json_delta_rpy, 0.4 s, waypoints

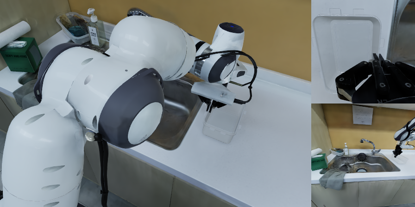R 635 -166 361, 0 1 -100, 2 100 1, 6. Camera 4 -240 1051, 60 29 -74, 44 -90 0

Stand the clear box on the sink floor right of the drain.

{"arm": {"position": {"x": 4.8, "y": 41.0, "z": 46.5}, "grip": 0.00}}
